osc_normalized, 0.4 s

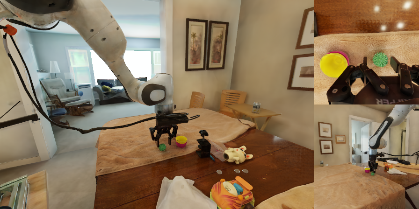R 602 -39 44, -1 1 -100, -91 42 1, 60. Camera 204 -451 405, 63 73 -26, 75 -66 -2

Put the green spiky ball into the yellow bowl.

[-0.001, 0.001, -0.043, 0.000, 0.000, 0.000, -0.35]
